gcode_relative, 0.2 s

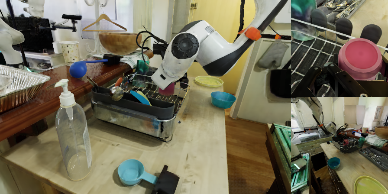R 587 -80 131, 33 -74 -59, -91 -41 1, 62. Camera 388 611 396, 36 -82 -44, -91 -42 4

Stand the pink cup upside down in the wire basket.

G91 G1 X0.1 Y-0.5 Z-5.7 A0.0 B0.0 C0.0 S21.0
